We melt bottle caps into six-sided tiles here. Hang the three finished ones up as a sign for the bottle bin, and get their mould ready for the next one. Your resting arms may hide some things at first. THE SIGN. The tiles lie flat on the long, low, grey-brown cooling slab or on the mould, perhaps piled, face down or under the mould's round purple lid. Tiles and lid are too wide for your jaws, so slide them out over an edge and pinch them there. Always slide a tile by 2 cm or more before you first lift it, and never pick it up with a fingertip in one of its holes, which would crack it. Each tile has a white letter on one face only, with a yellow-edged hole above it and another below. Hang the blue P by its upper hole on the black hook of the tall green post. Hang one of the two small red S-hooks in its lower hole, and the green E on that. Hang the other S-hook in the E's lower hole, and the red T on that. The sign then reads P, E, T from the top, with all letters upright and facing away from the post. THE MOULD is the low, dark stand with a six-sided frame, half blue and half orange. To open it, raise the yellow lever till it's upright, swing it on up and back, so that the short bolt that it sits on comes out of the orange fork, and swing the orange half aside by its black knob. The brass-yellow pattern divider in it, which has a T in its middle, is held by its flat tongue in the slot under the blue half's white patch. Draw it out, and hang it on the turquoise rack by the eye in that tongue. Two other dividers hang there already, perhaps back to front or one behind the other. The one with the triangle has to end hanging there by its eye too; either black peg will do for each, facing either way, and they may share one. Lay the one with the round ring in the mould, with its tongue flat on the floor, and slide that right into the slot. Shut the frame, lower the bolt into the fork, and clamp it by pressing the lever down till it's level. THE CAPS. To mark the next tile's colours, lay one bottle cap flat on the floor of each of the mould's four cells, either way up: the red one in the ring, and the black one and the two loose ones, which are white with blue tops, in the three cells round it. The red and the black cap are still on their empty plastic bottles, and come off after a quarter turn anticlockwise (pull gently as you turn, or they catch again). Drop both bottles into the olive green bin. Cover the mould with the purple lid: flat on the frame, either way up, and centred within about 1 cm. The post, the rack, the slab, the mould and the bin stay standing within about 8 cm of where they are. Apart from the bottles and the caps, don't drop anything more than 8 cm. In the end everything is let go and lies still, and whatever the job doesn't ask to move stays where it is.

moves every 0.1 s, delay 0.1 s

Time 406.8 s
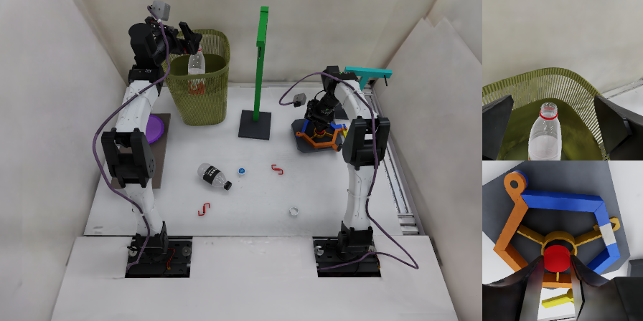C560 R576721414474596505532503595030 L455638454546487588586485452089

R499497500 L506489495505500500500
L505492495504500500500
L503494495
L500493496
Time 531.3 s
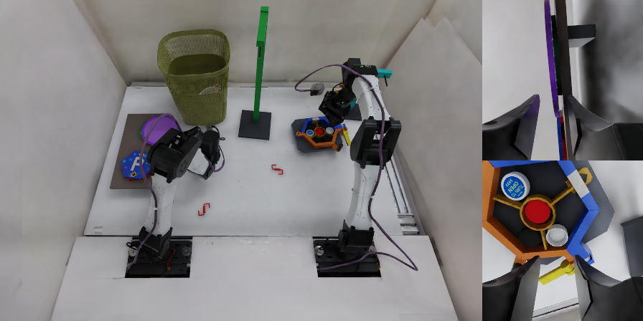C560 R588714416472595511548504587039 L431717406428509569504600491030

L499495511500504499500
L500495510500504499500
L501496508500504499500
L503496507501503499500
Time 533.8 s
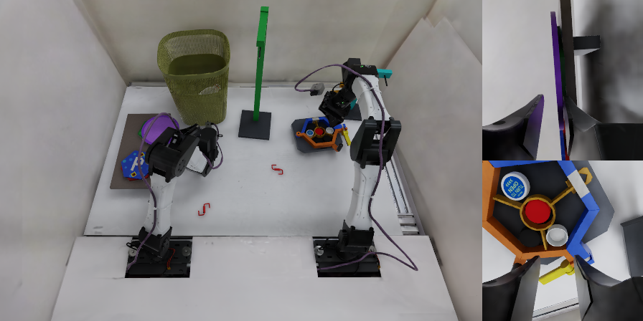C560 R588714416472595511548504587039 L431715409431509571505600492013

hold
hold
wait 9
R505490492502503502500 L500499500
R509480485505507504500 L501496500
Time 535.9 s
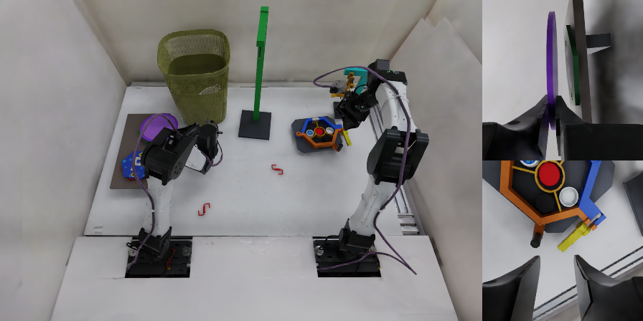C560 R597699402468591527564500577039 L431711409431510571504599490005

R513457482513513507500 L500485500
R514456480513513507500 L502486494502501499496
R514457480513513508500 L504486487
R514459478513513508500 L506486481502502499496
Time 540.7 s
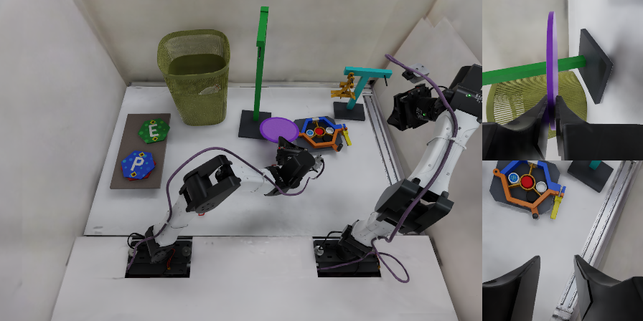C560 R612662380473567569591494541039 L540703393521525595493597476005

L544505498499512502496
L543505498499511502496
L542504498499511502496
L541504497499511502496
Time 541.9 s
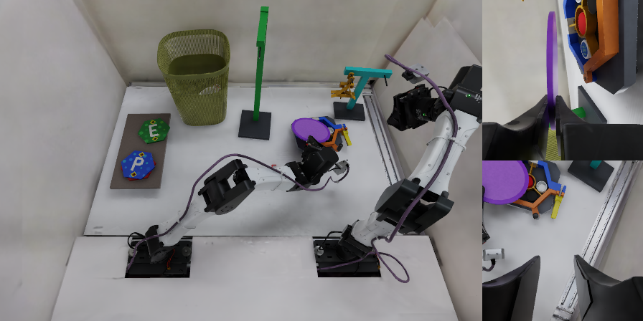C560 R612663380473567569591495541039 L567705394542530586486595474005

L518502495501505500496
L516502495501504500496
L518500496502504500496
L519500496502504500496
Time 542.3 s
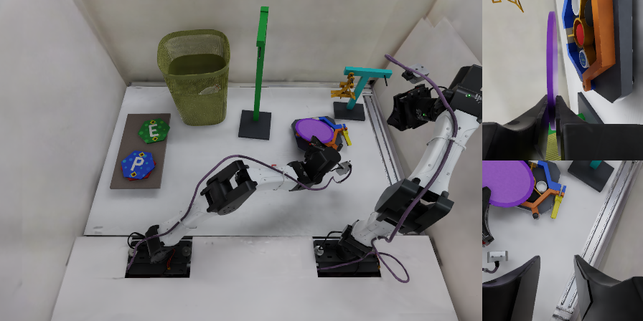C560 R612663380473567569591494541039 L570706394544531584485595473005

L519500496502505500496
L516501495502504500496
L513500495502503500496
L511500495502502499496
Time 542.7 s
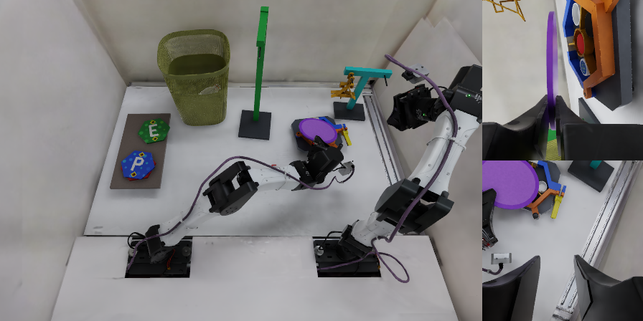C560 R612663380473567569591494541039 L573706394546531583484595473005

L510499495502502499496
L509499495502502499496
L509499496502502499496
L508499496
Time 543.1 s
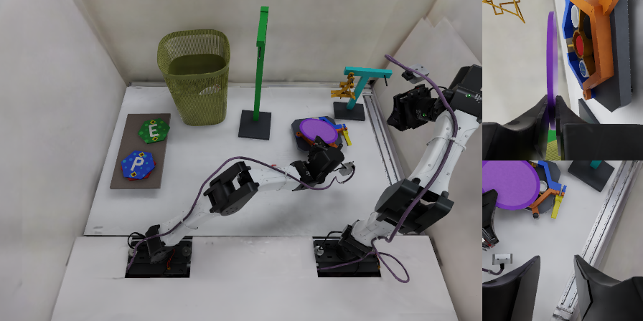C560 R612663380473567569591495541039 L574707393546531583483595474005

L506498497
L503496500
L501494502
L500494503
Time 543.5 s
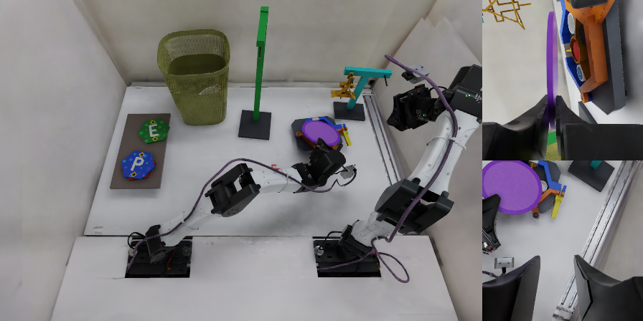C560 R612663380473567569591495541039 L575707392548531582482595475005

L499496502
L499498502
L498499502
L498500502
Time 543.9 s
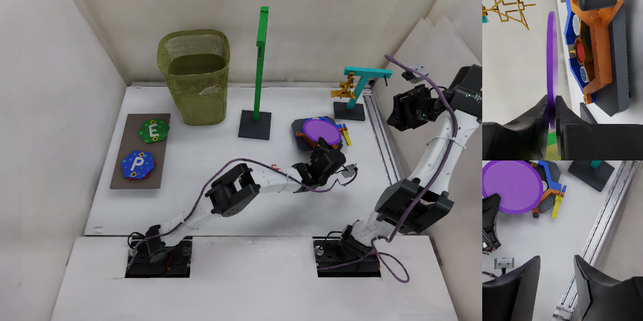C560 R612663380473567569591495541039 L576706392548529583484596476005

L498500501
L498500501
L498500501
L498500501
L498500501
hold
L497509500
L494517500
L495520499
L495523499
L498515499
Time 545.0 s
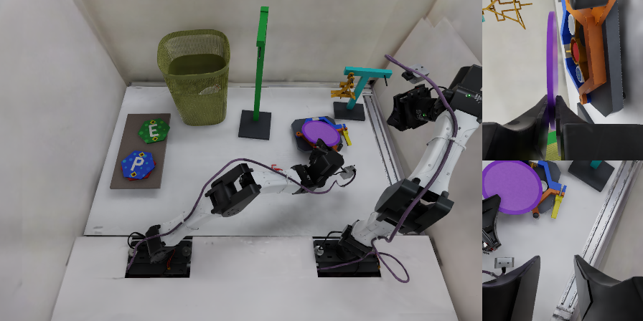C560 R612663380473567569591495541039 L575709392548529583484596476005

L498512500
L498514499
L498515499
L497516499
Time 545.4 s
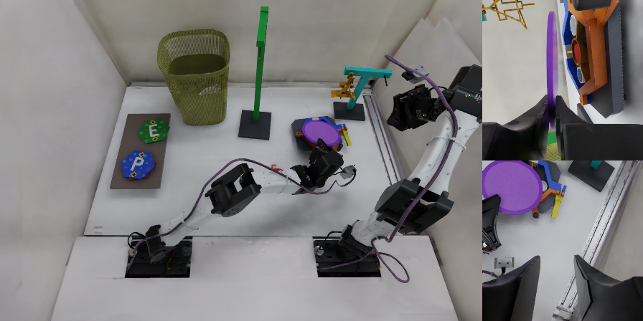C560 R612663380473567569591495541039 L575708392549527583486596476005

L497516499499500503496
L497523498499500503525
L498526498499500502525
L499528498499500501540
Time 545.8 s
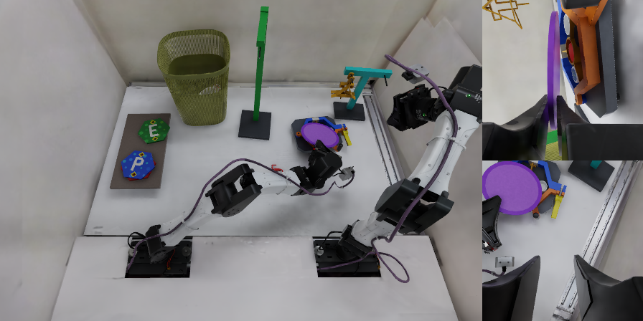C560 R612663380473567569591495541039 L574711392549528583485596476017

L499528498499500501531
L499520499500500501524
L499512499500500501509
L499506499
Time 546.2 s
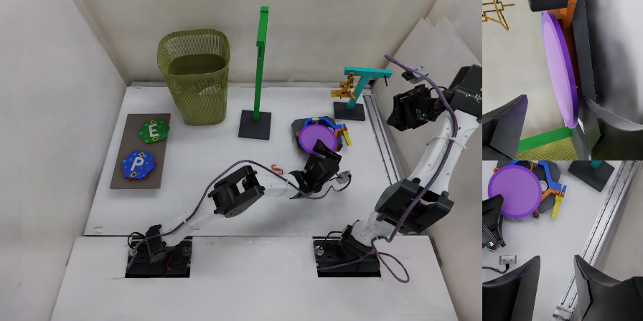C560 R612663380473567569591495541039 L574718391549528583485596476057

L498504499
L494506492
L491507487
L489505484
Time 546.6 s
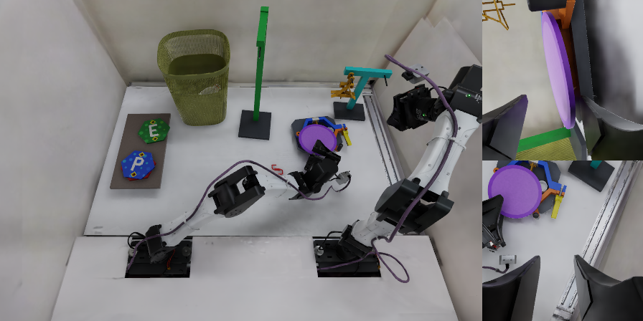C560 R612663380473567569591495541039 L573722391548530582483595475057

L494491486
L499476486501500496500
L500476485501500497500
L499476484501500497500
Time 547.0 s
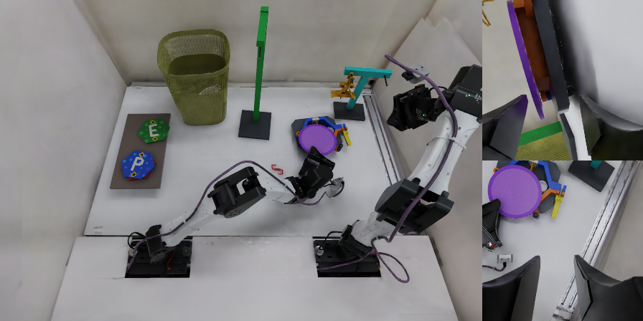C560 R612663380473567569591495541039 L570726389547532582481595475057

L499475485501500496500
L499476485501499496500
L499476486501499496500
L500476488501499496500
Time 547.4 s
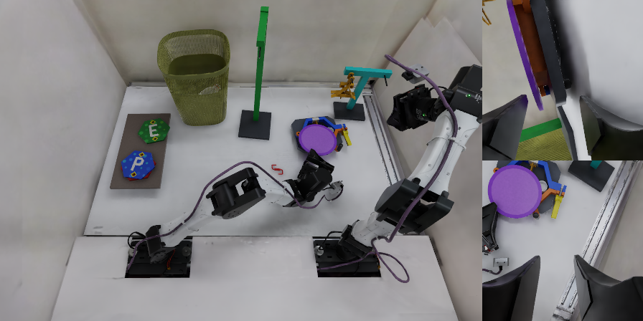C560 R612663380473567569591495541039 L569726385547532582480595475057

L501476491501499495500
L502476493501499495500
L502476495501499495500
L502477495500499496500
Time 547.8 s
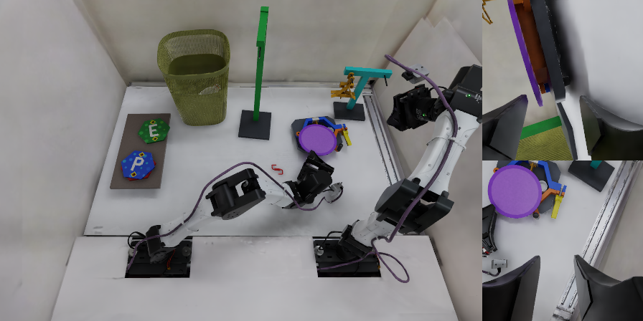C560 R612663380473567569591495541039 L568725384547531582480595475057

L502477495500499496500
L502478495500500496500
L502485496
L500496497
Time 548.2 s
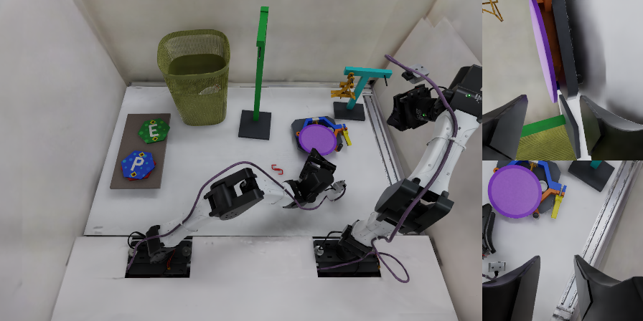C560 R612663380473567569591495541039 L569719383548529583484596476057

L498507499
L498512500499500503500
L498511500
L499508500
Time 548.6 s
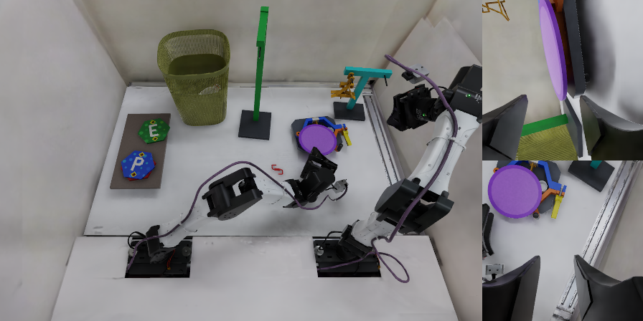C560 R612663380473567569591495541039 L569717383549528583485596476057

L499508501
L499507501
L500507501
L500506501
L500506501
R490511501496497498490 L493499499
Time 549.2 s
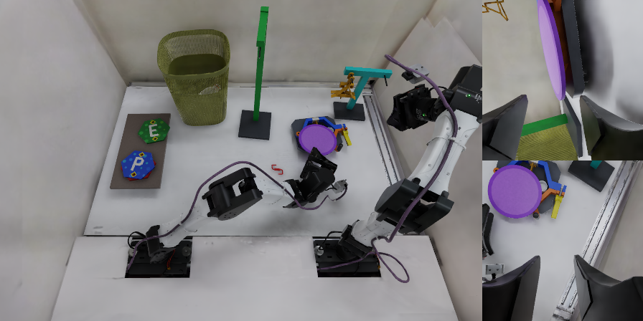C560 R612663380473567569591495541039 L569718383548529583485596476057

R480523501492494497490 L486493496
R473531501489493495493 L482486495
R470533502489491493490 L480468496500499497500
R473530502490492492490 L482448498501498492500
